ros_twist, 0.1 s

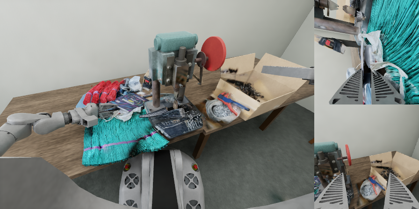R 99 -338 370, 93 -2 -36, -2 -100 -1, 119. L 333 281 3, 65 -67 -35, -32 18 -93, 21. Base. Camera -228 25 532, 75 0 -67, 0 -100 0

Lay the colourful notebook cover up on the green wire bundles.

right_twist: {linear: {x: 0.000, y: 0.000, z: 0.000}, angular: {x: 0.00, y: 0.00, z: 0.00}}
right_gripper: {position: 0.119}
left_twist: {linear: {x: 0.036, y: -0.033, z: -0.012}, angular: {x: 0.00, y: 0.00, z: 0.00}}
left_gripper: {position: 0.021}
cmd_vel: {linear: {x: 0.000, y: 0.000}, angular: {z: 0.00}}
